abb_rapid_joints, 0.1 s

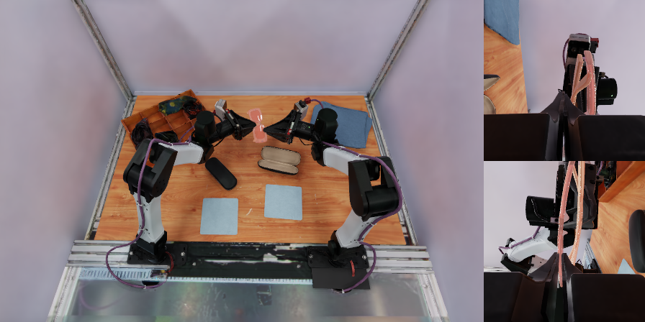R joints 11 98 52 44 -58 81, 366 -68 231, 36 93 -2, 11 -6 -99, 5. L joints -26 113 62 51 34 -89, 415 -32 202, 51 -86 0, 0 0 100, 0. Camera -183 -6 952, 51 3 -86, 2 -100 -2
T_ROB_R: MoveAbsJ [11.3,97.8,51.9,44.1,-57.6,80.9], vmax, fine, tool0;
T_ROB_R: g_MoveTo 4.6;
T_ROB_L: MoveAbsJ [-25.9,113.3,61.9,51.0,33.7,-89.0], vmax, fine, tool0;
T_ROB_L: g_MoveTo 0.0;

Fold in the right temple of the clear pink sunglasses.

T_ROB_R: MoveAbsJ [11.3,97.8,51.8,43.5,-57.2,80.8], vmax, fine, tool0;
T_ROB_R: g_MoveTo 0.0;
T_ROB_L: MoveAbsJ [-26.9,111.0,60.4,48.6,32.2,-89.4], vmax, fine, tool0;
